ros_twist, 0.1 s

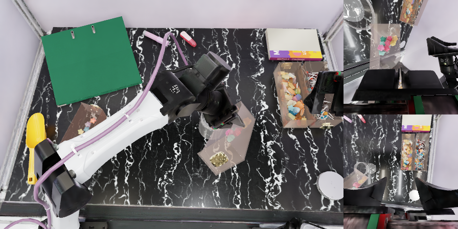R 334 -366 245, 71 9 -70, 6 -100 -7, 87. L 268 -143 245, 18 -66 -73, 28 -68 68, 2. Camera 7 1 850, 41 3 -91, 3 -100 -2

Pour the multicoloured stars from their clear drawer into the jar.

right_twist: {linear: {x: 0.000, y: 0.000, z: 0.000}, angular: {x: 0.00, y: 0.00, z: 0.00}}
right_gripper: {position: 0.087}
left_twist: {linear: {x: 0.002, y: 0.000, z: 0.005}, angular: {x: 0.00, y: 0.00, z: 0.00}}
left_gripper: {position: 0.000}
